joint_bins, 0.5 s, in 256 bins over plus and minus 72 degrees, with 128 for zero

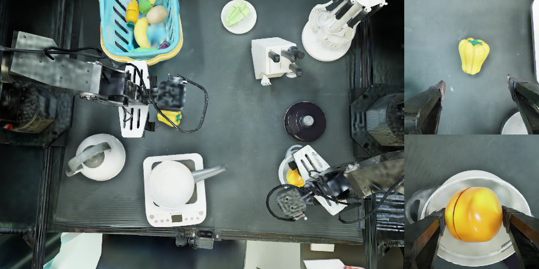R joints 32 -5 45 0 42 0, -151 -229 50, -7 10 -99, 84 54 0, 57. L joints -1 -9 36 1 45 -2, -4 132 113, 0 -30 -95, -100 1 0, 70. Camera -119 21 706, 10 0 -99, 4 -100 0

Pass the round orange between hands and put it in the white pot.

128 128 128 128 128 128 166 128 128 128 128 128 128 254
